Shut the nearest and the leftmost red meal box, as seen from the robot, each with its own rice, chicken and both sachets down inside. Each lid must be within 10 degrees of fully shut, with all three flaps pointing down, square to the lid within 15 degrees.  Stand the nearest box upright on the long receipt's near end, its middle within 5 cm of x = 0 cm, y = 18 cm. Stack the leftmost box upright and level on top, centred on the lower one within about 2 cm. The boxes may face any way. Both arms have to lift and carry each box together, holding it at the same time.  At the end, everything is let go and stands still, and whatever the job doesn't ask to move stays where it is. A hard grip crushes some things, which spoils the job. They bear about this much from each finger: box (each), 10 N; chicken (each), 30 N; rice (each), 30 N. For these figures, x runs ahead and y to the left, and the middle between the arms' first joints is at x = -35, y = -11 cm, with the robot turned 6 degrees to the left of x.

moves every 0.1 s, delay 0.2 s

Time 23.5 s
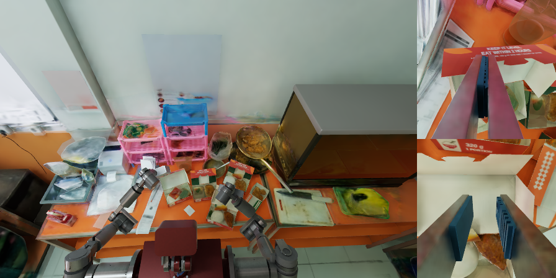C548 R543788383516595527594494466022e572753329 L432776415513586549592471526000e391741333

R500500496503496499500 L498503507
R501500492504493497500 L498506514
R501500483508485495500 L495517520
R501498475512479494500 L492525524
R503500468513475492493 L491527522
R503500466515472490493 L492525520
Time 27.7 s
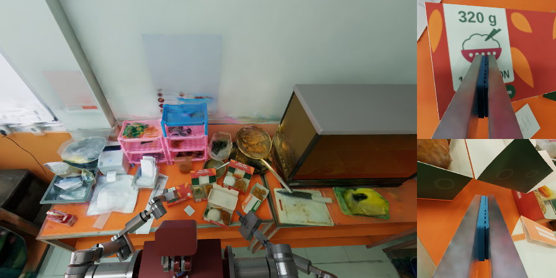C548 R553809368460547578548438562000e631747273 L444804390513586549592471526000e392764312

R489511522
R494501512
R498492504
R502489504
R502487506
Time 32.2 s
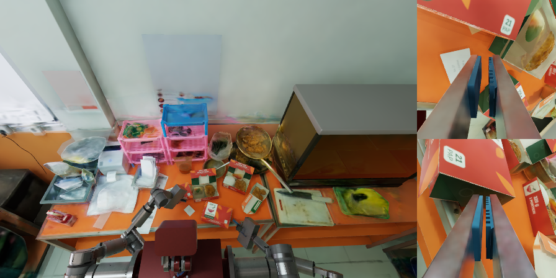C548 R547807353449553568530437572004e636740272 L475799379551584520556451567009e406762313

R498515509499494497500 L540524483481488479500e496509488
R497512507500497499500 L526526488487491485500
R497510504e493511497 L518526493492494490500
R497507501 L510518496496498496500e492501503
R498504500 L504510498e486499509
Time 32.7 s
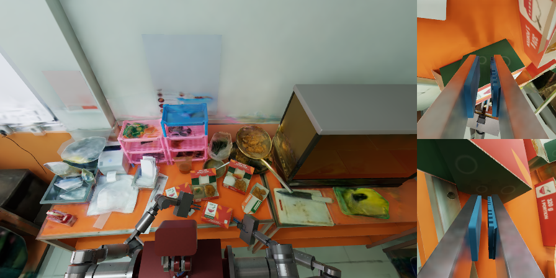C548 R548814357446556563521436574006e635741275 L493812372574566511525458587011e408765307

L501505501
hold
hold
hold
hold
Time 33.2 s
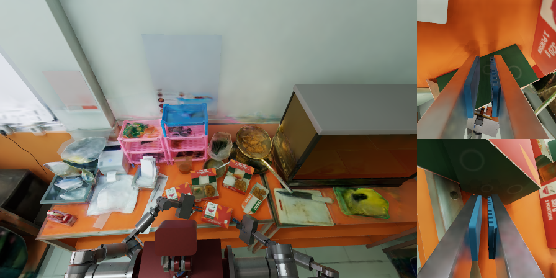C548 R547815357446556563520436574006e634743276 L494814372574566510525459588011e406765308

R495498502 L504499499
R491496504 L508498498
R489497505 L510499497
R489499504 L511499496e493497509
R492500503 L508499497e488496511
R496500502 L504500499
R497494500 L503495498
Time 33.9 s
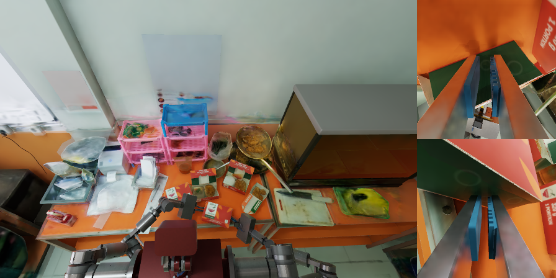C548 R544815360448556564522436574006e634743280 L498814372574566511524458588011e405764310

R498489499 L502489498
R498478499 L502479498e489495510
R498469500 L502469499e487493514
R498466500 L501467498
R498466500 L502467498
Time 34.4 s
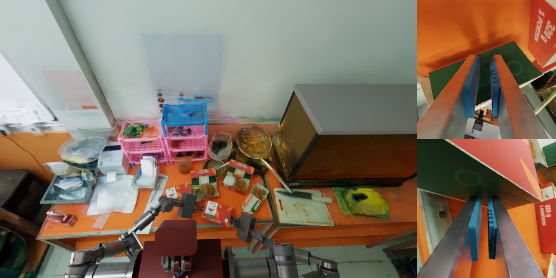C548 R544806359448557563521437575006e636738283 L497805372573567511524459588011e402762314

R499475500 L502475498
R498483500 L502483498
R498491500 L502491498e493495508
R498497500 L503497499e493496507
R497499499 L502499498
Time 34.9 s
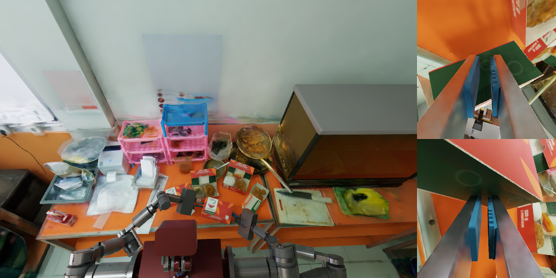C548 R544797360448557563521437574006e639733285 L497796372573567511524459588011e400760317

R497499499 L502498498
R497498499 L502499498
R498498499 L502499498
R498499499 L502498498
R497498499 L502498498
R497498499 L502499498
R497499499 L503499498
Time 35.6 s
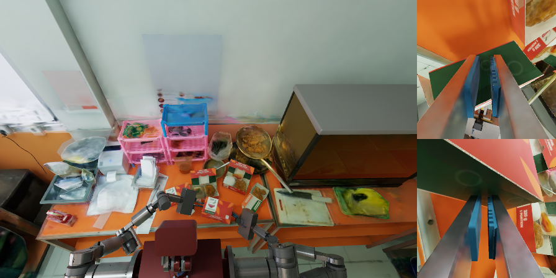C548 R544797360448557563521437574006e639733285 L497796372573567511524459588011e398759318

R497499499 L503498498
R498498499 L502499498
R498498499 L502499498
R493499500501498501500 L497498498
R487498500501497501500 L492498498500499499500
R477498501500496500500 L481498496499498499500
R468498502500495500500 L471498496499497499500
R458497503500494501500 L461499496500495499500
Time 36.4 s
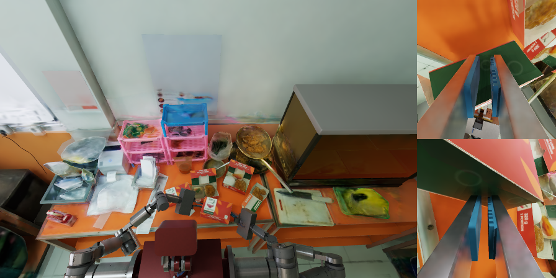C548 R538797360446557562519437575006e635736291 L491796371573567513522459589011e392762314

R451496504500494501500 L454499494500494500500
R447496504500493501500e473514547 L450499494500494500500
R447496504501493501500e470509550 L450499494500495500500
R447496504501492500500 L450500494499495500500
R446495503501492500500 L451499494499494499500
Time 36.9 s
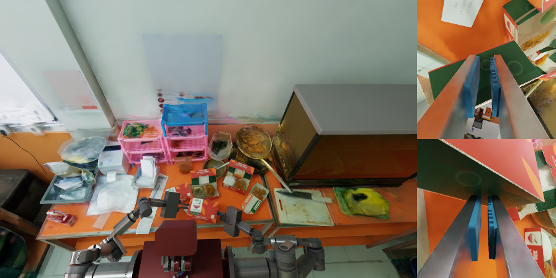C548 R516797362440557556512437577006e624743307 L468795368571567520513458590011e376765305

R447496503501493501500 L451499494500494499500
R447497503500493501500 L451499494500494500500
R446497503500493501500e457492540 L451499495500495500500e470496472
R446496503501493501500e455489538 L451500495500495499500e471494471
R446497502502493500500 L451500495499495499500
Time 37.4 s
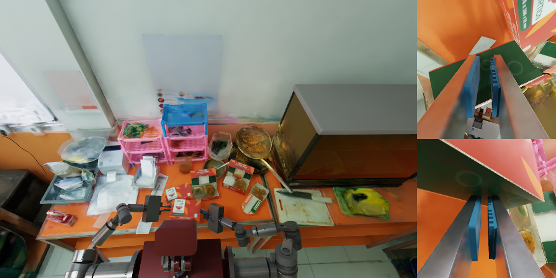C548 R489797364435557549504437578006e603745325 L441795365569567528504459591011e357764292

R446498501501494500500 L451500495499495499500
R446498501500494500500 L452500495500495499500
R446498501500493501500 L452501495500495500500
R446498501500493501500 L452501495500495500500
R446499501500494501500 L452500495500495499500e488490474
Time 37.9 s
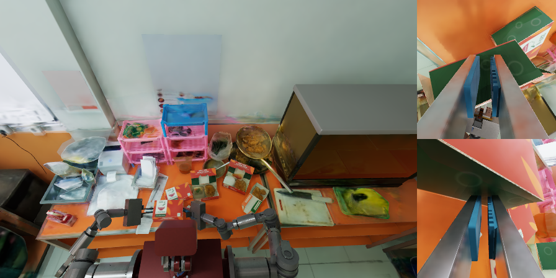C548 R462797366430557543496437577006e579742337 L415795362566567534494459591011e344758277

R449500500500494501500 L454502496499496499500e494494477
R451502499500494500500 L457504496499496499500
R460508499500495500500 L467509496500496499500
R469514498500496501500 L475515497
R482522497 L487523497
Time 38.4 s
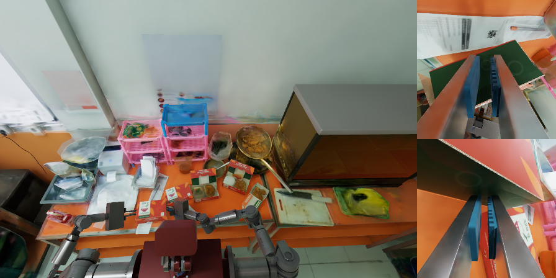C548 R438799367427557537490436576006e558740337 L391798359563567540487459590011e340754266

R490526497 L495527498500499499500
R495526497 L500526499
R497523496e493513487 L502523499
R498517497e495508492 L503517499e510509501
R498511497 L503512499e509508501
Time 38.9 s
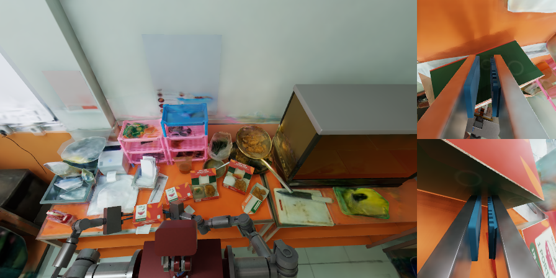C548 R434812367426556536489436576006e551747330 L387811358563566541485459590011e342756263

R498506497 L502506499
R498503497 L502503499
R498501497 L503502499
R498500497 L502501499
R498500497 L502500499
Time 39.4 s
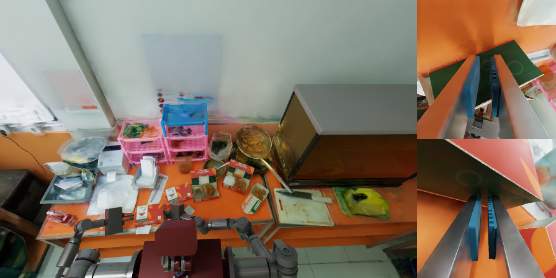C548 R434815368425556537490436576006e550749327 L387814359563566542485458589011e344758264

R498500497 L502500499
R498500497 L502501498
R498499497 L503501498
R498499497 L503500498
R498500497 L502500498
R498500497 L502500498
R498499497 L502500499
R498499497 L503501499
R498500497 L503500498
R498500497 L502500498
R498499497 L502501498
R499500497 L501501498
R500500497 L500501498
R503500497 L496500497
R506500498 L491500497
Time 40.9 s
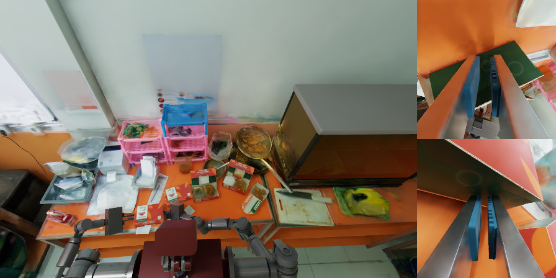C548 R434814367425556536490436576006e551749328 L387814359563566541485458589011e344758264

R509498499 L490492497500501501505
R512495501 L489484498500502502505
R513492503497504502500 L493469500502506505505
R513491502494507505500 L496456501503508509500
R515493500489512509500 L508458510505512512507
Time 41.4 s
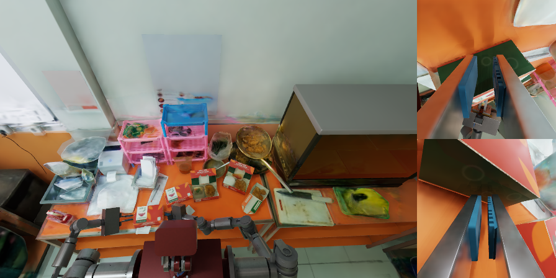C548 R437812365424555535490438578006e556751328 L383807357563568538491458590017e341754267

R517495500485516511500 L518464518506515514506e488485539
R519498500482518513500 L533478530507515515507e499491555
R520499499481520515500 L542492540507515515506
R519501499481521515500 L547497544507515514508
R518501500480521515500 L549498545507515514506
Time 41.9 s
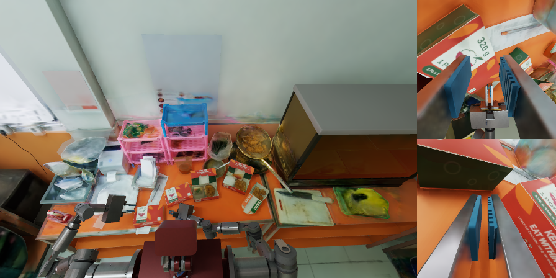C548 R446809366425550542526464590006e565759321 L396792369553579530525451584029e338747287

R517500504480520515500 L550498545507515515507
R515500507480520515500 L550498545507515515506
R513500511480521515500 L551498545507516514508
R511500513481521515500 L551498545506515514506
R510500515481520515500 L548504543506515514507
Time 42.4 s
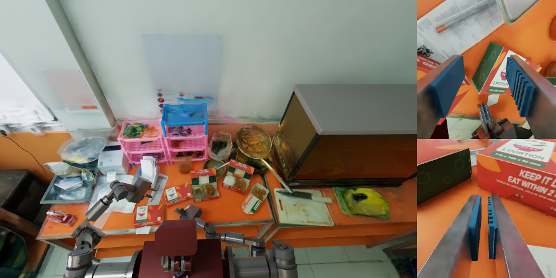C548 R454809369430549552564510577006e568768306 L420792394538589527559455567045e359742320

R509499515480520515500 L547510541507515514506
R508503515483518513494 L540523534506514513507
R506507513486515512494 L536532529506513513505
R504510510490510508500 L525534518504509510500
R501511507494506504500 L520529510503507505500
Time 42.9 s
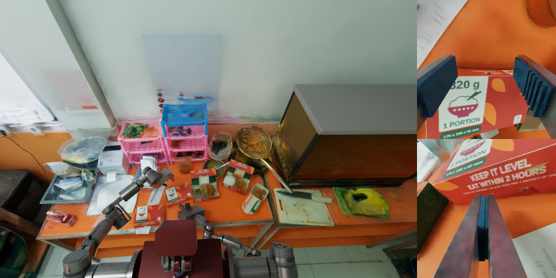C548 R459811377437551559577548541000e562771298 L441803415520594528584469544056e388732338

R500510504498503502500 L509522503501503502500
R499507502 L505511499
R499504501e503499506 L501505499
Re504499507 L500502499
hold
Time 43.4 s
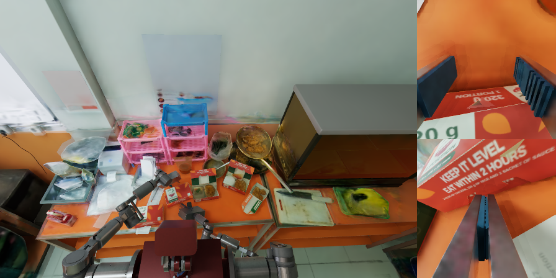C548 R459815379438552559577554533000e559771296 L446812417517594529588472538056e402729339

hold
hold
hold
R499498505 L502500497
R497496510500499500500 L505500493
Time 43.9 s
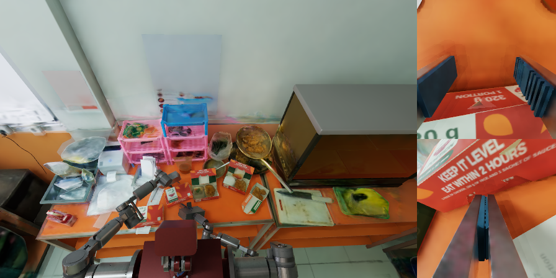C548 R459815380438552559578553534000e559770299 L446812417517594529588472538056e401731339

R496497512 L505501489
R495499513 L504501487
R496499509e499494514 L502501491
R497499505e502496511 L501501495e502508495
R500493503 L503498496e504506496
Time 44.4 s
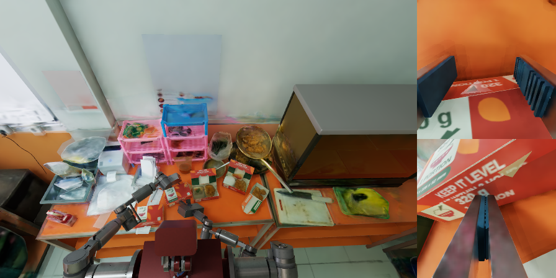C548 R457815384438552559577553534000e558769303 L446811414516594531589473537056e399734338

R500486501 L504495496
R500476501 L503483496
R499468501 L502473497
R499466501 L502470497
R499466502 L502470497
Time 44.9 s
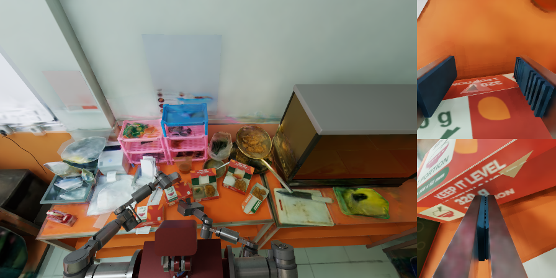C548 R458806384439554558578553533000e560767308 L447802414516594531589473537056e398733338

R499474502 L502478497
R499482502e504494512 L502486497
R499490501e504495509 L502495496
R499495502 L502500497
R499497501 L503501496
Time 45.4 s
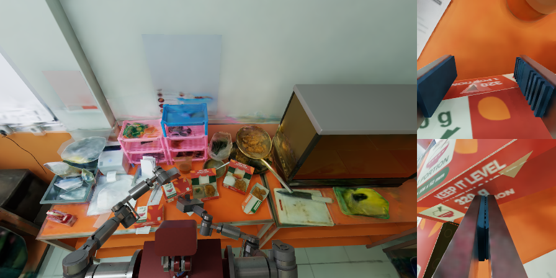C548 R458798384439554558578553533000e562765312 L446794414516594532589472537056e396730339

R499497501 L503501496
R499497501 L503501497
R499497501 L503501497
R499496501 L503501496
R499497502 L503501496
R499497502 L503501497
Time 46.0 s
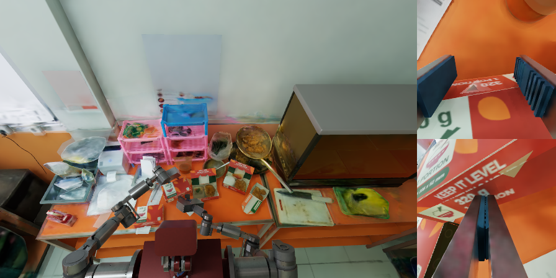C548 R458798384439554558578553533000e562764313 L446794414516594531589473538056e396730339

R499497501 L502502497
R499497501 L502502496
R499497501 L503501496
R499496501 L503501497
R499496501 L503501497
R499497501 L502502496
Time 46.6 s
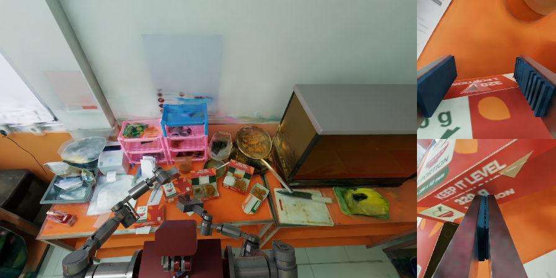C548 R458798384439554558578552533000e562764313 L446794414516594531588473538056e396730339

R499497502 L502501496
R499497502 L503501497
R499497501 L503502497
R499497501 L503501496
R499496501 L502501496
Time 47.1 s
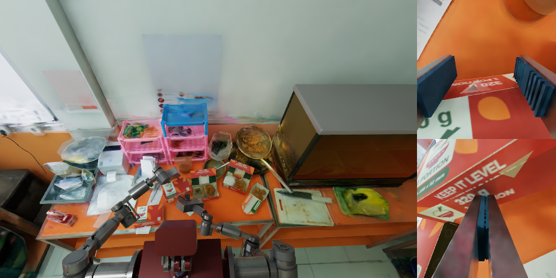C548 R458798384439554558578553533000e562764313 L446794414516594531588473538056e396730339

R499496501 L503501496
R499497501 L503502496
R499497501 L502502497
R496497499500498500500 L498501494
R493496496501497500500 L494501490499497500500
R488496492501494501500 L486501485499494500500
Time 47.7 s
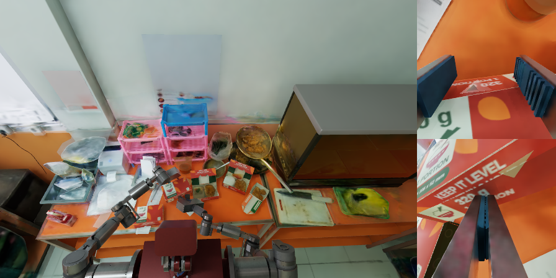C548 R457798384439554557578553534000e562764313 L446793414516594531588472538056e394731339

R484496488501492501500 L480501481498492499500
R479495484501491501500 L473501476498490499500
R476495481501489500500 L469501473499489499500e475527483
R473495480500488500500e497488516 L466502471499488499500e475528480
R472495479500488501500 L465502469499487499500
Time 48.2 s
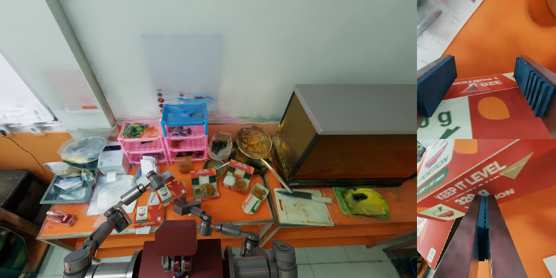C548 R449797376431554548572553545000e561762316 L434793404511594533582472550056e383739334

R470496478501487501500 L462502467499486500500
R469496477501486501500 L461503466498486499500
R467497476501486501500 L460504465498486499500
R466498476500486501500 L460505464499486499500
R468500477500488501500 L464507466499488499500
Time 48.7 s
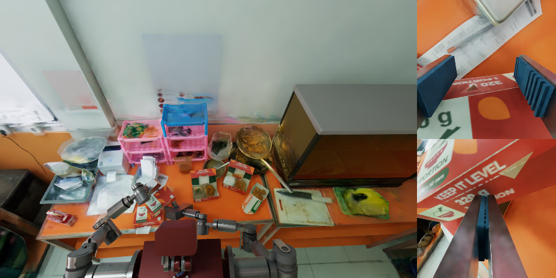C548 R435797364422554530560553560000e557755323 L413793387503594535567473569056e370750322

R470502479500490501500 L468509470499490499500
R477505483501493501500 L477511477499494499500
R483506488501496501500 L485512483499496499500e490511479
R489506493 L494511489e497509486
R494505496 L499510494
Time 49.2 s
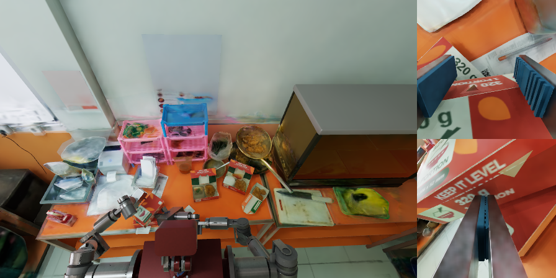C548 R422800354418554518550553569000e548749326 L397797373497594535555472579056e359756310

R497502499 L502507497
R498501499 L504505497
L505503497
R499499499 L505502497
R499498500 L505502497
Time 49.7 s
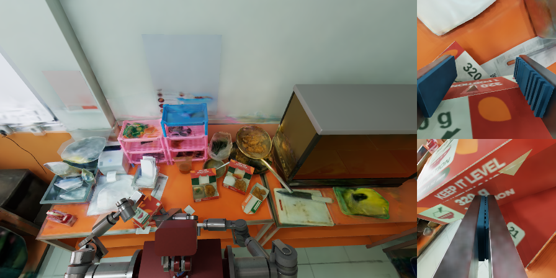C548 R421802354417553518549553569000e546750325 L395799373496593535554472579056e358758306

R499498499 L505502497
R499499499 L505502497
L505502497
L505502498
L505502497
L505502497
L505502497
L505502497
L505502497
L505502497
R500500499 L504502498
R500501499 L503502498
R502501497 L501501500
R505502495 L499501502
R508499494 L496498504
R509495493 L493495505
R512488494 L491485506
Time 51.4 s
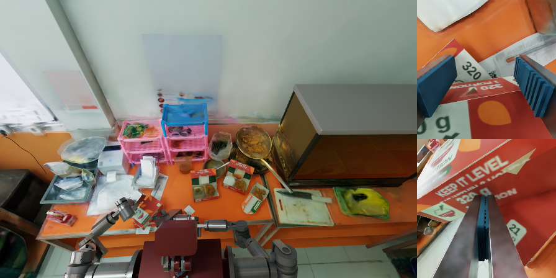C548 R422800351416552517547553571000e550752325 L396799373500594533555472579056e357756308

R513482495 L491478504
R517475494 L491469503
R520470493 L492464502
R521471493 L493466501
R520473493 L493469500
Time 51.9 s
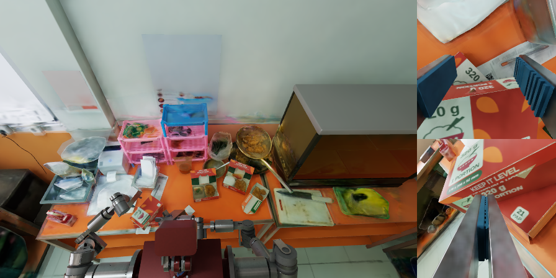C548 R429789347416552517547553570000e557753326 L392787374500594533555472579056e355751312

R515481496 L496479500
R510488498 L497487501
R505496499 L499494500
L500498500e504502501
hold
